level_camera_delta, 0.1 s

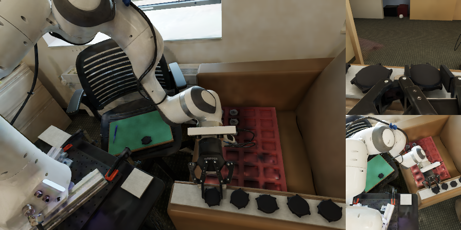R 3 580 236, -10 22 -97, -99 1 10, 46. Camera 545, -13 71 70, 98 19 0

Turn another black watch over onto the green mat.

R487462532521501501460
